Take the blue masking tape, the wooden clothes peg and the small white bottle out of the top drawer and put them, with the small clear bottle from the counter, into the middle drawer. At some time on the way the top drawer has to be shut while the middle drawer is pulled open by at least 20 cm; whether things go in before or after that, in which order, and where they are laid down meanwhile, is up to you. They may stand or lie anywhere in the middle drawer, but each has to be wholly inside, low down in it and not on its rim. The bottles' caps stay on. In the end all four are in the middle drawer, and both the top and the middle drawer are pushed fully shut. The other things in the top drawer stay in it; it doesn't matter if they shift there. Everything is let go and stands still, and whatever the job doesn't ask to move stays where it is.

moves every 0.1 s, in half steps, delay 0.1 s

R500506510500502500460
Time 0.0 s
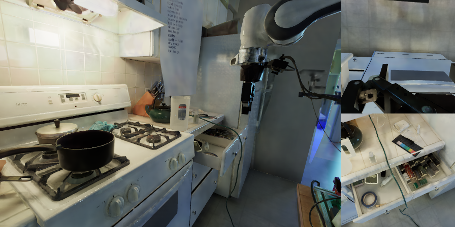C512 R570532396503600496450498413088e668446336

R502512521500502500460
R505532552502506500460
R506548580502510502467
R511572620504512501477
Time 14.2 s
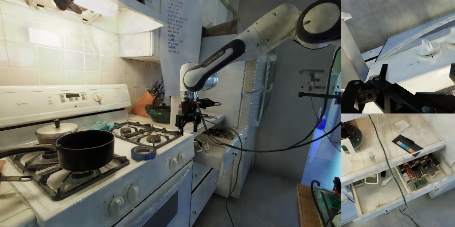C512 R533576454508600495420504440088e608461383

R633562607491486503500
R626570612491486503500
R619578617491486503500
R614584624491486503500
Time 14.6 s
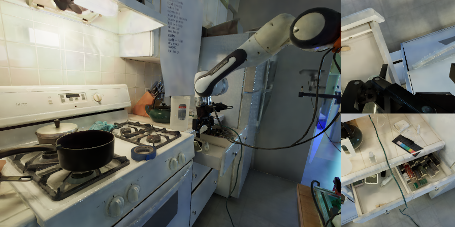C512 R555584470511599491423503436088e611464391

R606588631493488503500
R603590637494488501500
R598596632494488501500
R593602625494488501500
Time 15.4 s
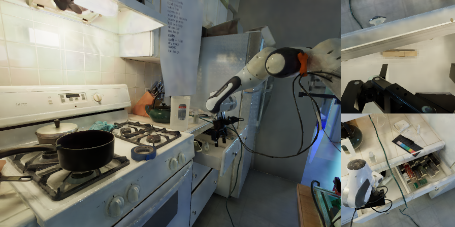C512 R588610501517598485428502431088e613484413

R511568526497494506500
R501550518499494506500
R494528513501496508500
R490514512503496509500
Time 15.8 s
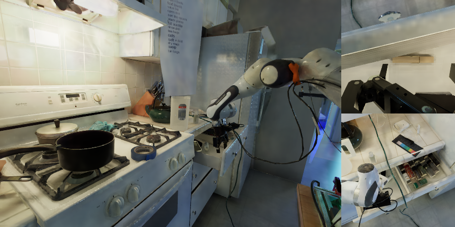C512 R591619502518597484428502430088e613491417

R490508512503496509500
R492506511503496509500
R492508511503496509500
R492508509503496509500
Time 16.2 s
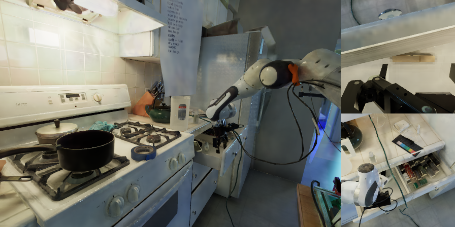C512 R590619503518597484429502430088e612492417

R495508507501498506500
R497508504
R498506502
R498504502
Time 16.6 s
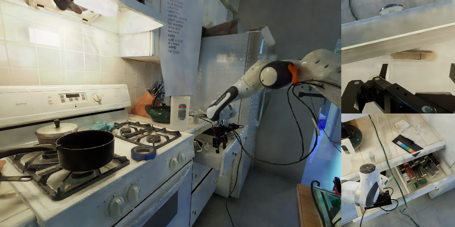C512 R590620504516598485429500429088e613492417

hold
hold
hold
hold
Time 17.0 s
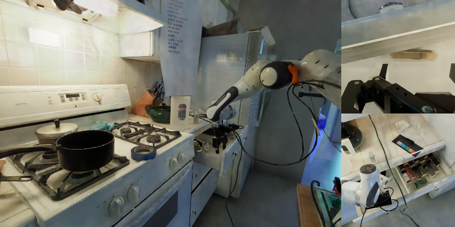C512 R589620504515598485429500429088e613493417

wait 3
R502506498
R505512497
R509526497500498500500
R513538498
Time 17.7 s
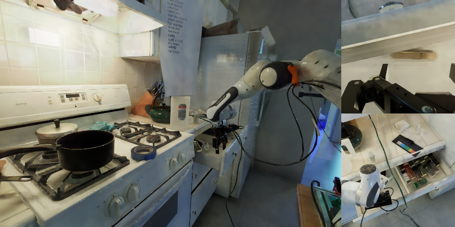C512 R590621504515598484429500429088e613493418

R513542498
R511542498
R509534497
R505528497
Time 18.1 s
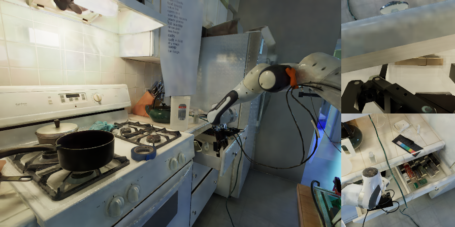C512 R592627503515598484430500429088e613496419

R502518498
R500512500
R500506500
hold
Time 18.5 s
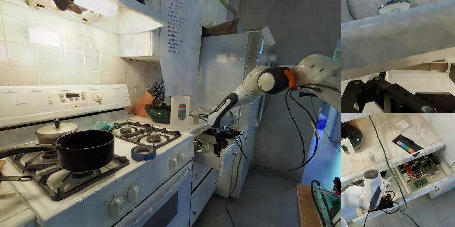C512 R592630503515598484430500429088e613497419

hold
hold
hold
hold
hold
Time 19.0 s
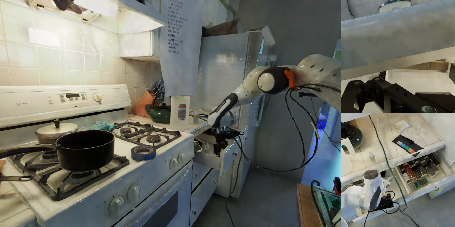C512 R592630503515598485430500429088e613497420

hold
R500500498500500500460
R500500498500500500460
R500500498500500500460
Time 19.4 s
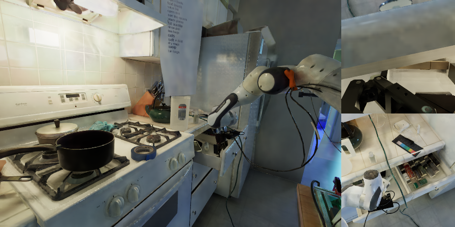C512 R592630503515598485430500429076e613497420

R500500498500500500460
R500500498500500500460
R500500498500500500460
R500500498500500500460
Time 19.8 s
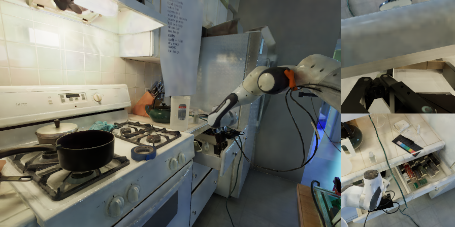C512 R592630503515598485430500429074e613497419

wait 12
R500488500
R498476502
R489452502
R481426503
R459392491500494498490
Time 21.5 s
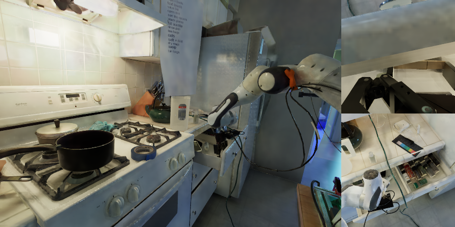C512 R591628504514598486430500428073e613495418

R441368475501492496490
R422350447501486494490
R414342423503484492490
R417344400504484489490
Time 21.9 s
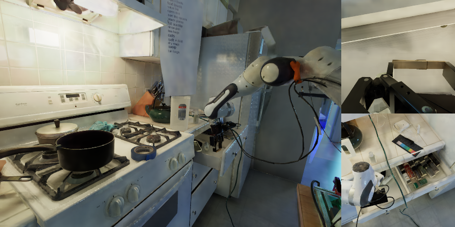C512 R581613502513598489434500425073e611488414

R421350384506486487490
R423360376506486487490
R423368374508488487490
R416378379508488487490
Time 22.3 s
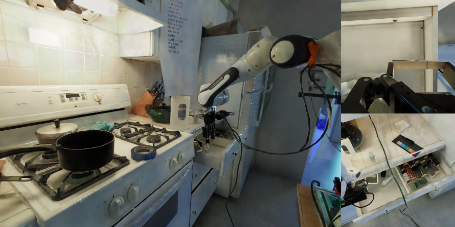C512 R562592485515599493443503418073e608472400

R411384384508488489490
R404398399508488489490
R402408415508488489490
R401430439506490489490
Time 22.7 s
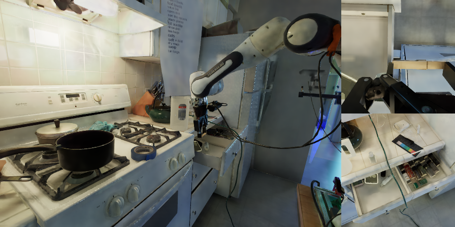C512 R546580469517599496450505413073e607465390

R399446461504492491490
R401474496497496491490
R402498525493498493490
R417530544491502494490
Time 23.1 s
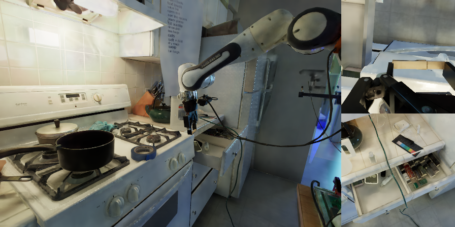C512 R530572459518598497458505409073e603467387

R426552552489504496490
R447560545489504496490
R465556538492502497490
R479538529494502497490
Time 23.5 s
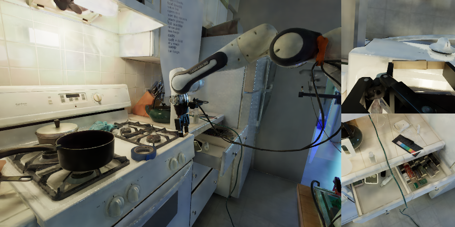C512 R521581463518598492457501410073e596476393

R486520520
R489502514
R494494513
R496494511
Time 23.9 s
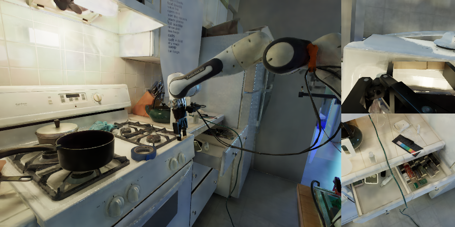C512 R520585464518598492457500410074e594481395

R496494509
R496494509
R496494509
R496494511
R496494511
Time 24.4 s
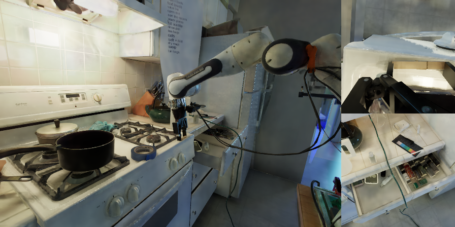C512 R520585464519598491457500410074e594482395

R496494509500500500515
R495494505502500500515
R498494502502500500515
R498494498502500500509
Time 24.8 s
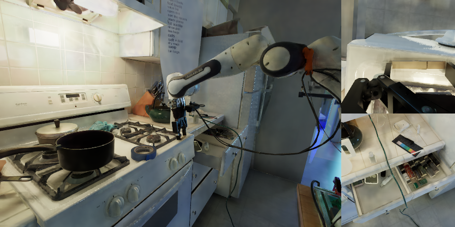C512 R520584466519598491456500410088e593483396

R503496496
R503498496
R505498497
R505498497
R505498497
R505498497
R505498497
R505498497
R504498499
hold
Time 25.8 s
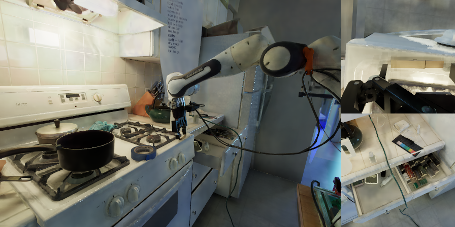C512 R520584465519598490457499410089e593483396

hold
hold
R499502504
R499502504
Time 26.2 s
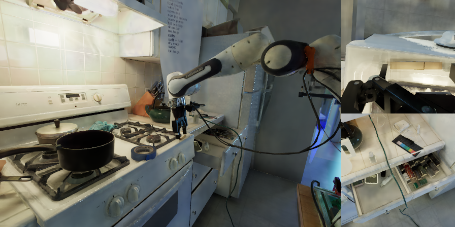C512 R520584465519598490457500410089e594482396

R499502504
R499500504
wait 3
R495488503
R493476503
R496446499504504501500
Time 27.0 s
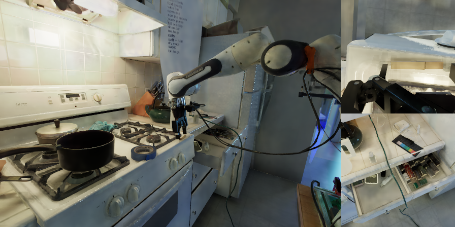C512 R520583465519598491456500410089e594481395

R499422494510508502500
R516414480520520504460
R536416468528528505460
R563442477529538509460
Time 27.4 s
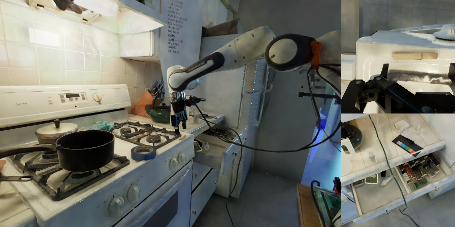C512 R519572466516599499449508414076e597475391

R585466489526542513468
R615500529521552520478
R635524565518558526488
R641544595513562529500
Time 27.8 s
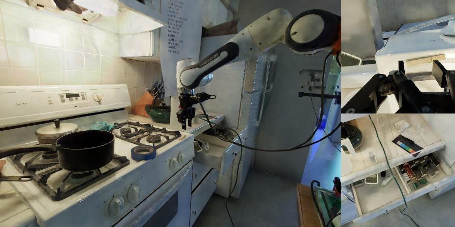C512 R531569470509599511430514430043e605464386

R639554607510564532500
R626560612510566534500
R615562616510566536500
R603566618510564536500
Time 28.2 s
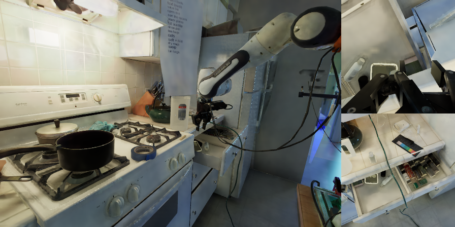C512 R553577489498598517410506458043e612461389

R595574625510564536500
R590584632512564535500
R587594638512566533500
R567606636514560533500
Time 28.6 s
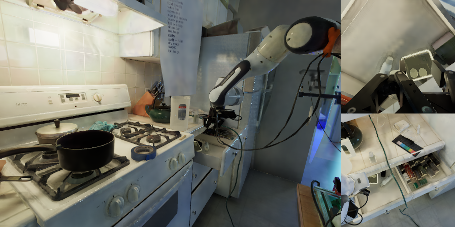C512 R570587507489596527401492489043e615466398

R545616634515554531500
R514618624515542529500
R493618615513534527500
R478606598512524523500
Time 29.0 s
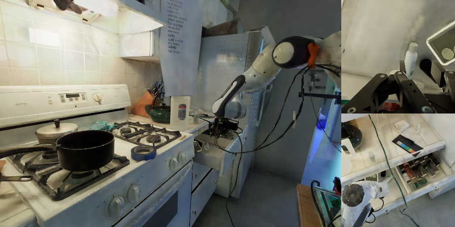C512 R579600521485592537402481509043e615476407

R474592585509518518500
R474570566506512513500
R476552553502508511500
R481532539501506508500
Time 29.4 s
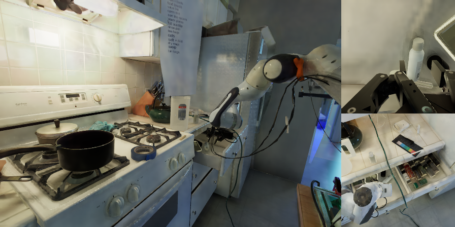C512 R577612530484589543405475516043e614488416

R484520530501504508500
R488514522499502508500
R491514519499502508500
R493514515499502508500
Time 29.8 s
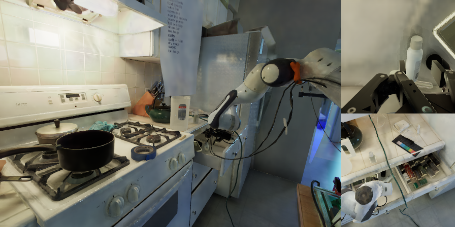C512 R576613532483588544405474517043e613491417

R494516513499502506500
R494516511
R496512509
R495508505
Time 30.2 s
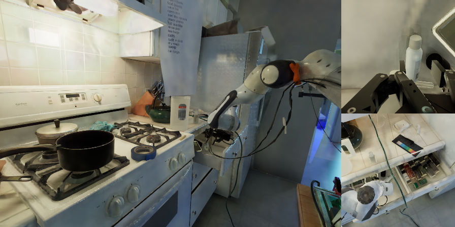C512 R576615533482588543406471519043e614493418

hold
hold
R500496498
R501496496
